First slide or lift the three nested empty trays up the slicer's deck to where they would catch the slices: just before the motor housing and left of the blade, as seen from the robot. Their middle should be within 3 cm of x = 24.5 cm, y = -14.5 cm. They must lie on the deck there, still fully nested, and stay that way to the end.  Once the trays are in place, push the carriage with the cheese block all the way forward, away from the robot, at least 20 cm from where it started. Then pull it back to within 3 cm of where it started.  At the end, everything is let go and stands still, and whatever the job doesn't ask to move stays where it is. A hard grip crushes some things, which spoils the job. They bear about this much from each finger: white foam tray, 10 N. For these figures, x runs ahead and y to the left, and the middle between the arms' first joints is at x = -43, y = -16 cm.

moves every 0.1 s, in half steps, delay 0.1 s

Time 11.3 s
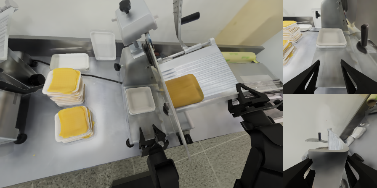C559 R601567305481502598547588508063e624611199 L525613273478537590597500524057e484607184

R487500562
R483496582
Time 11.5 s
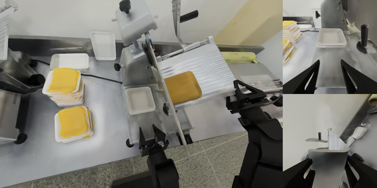C559 R600567308481501598547588508063e623610201 L525613273478537590597500524057e484607184

R487496562
R488498558
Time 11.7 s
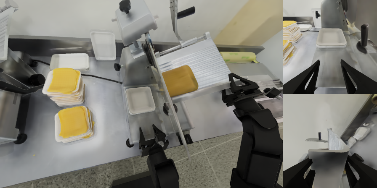C559 R599567315481501598547588508063e622607205 L525613273478537590597500524057e484607184

R488500566
R483496582
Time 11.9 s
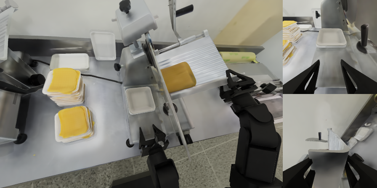C559 R598567320481501598547588509063e621604209 L525613273478537590597500524057e484607184

R487498560
R491500553
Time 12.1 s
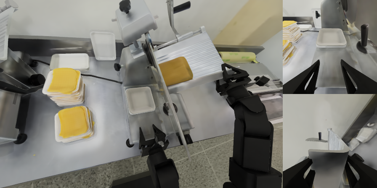C559 R596567327480501598547588509063e620601213 L525613273478537590597500524057e484607184

R491500551
R489498554
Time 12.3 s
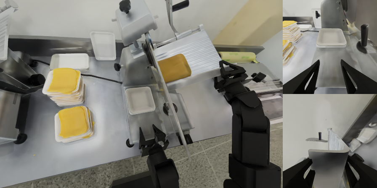C559 R595567331480501598547588509063e619598216 L525613273478537590597500524057e484607184

R492498545
R496500536
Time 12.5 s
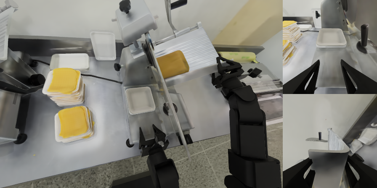C559 R594567336480501598547588509063e618595219 L525613273478537590597500524057e484607184

R496496530
R497496525
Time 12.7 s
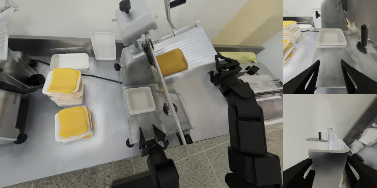C559 R593567339480501598547588509063e618592221 L525613273478537590597500524057e484607184

R497496521
R499496521
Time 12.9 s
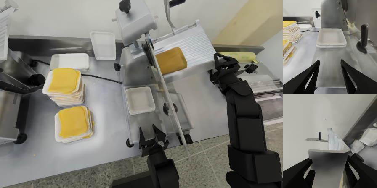C559 R593567341480501598547588509063e617591222 L525613273478537590597500524057e484607184

R498496519
R498496519
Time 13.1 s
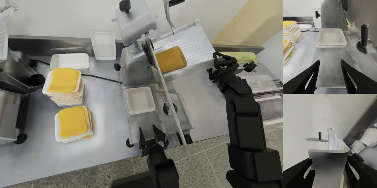C559 R593567342480501598547588509063e617590223 L525613273478537590597500524057e484607184

R500496516
R500496510
